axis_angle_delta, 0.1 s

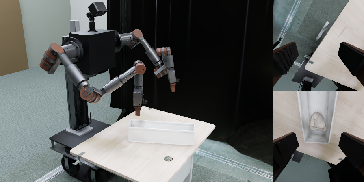R 487 -209 190, 0 0 -100, 47 -88 0, 72. L 468 285 184, 16 0 -99, 55 -83 9, 72. Camera 1332 -1479 874, -53 78 -34, 83 56 0

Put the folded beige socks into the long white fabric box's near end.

done
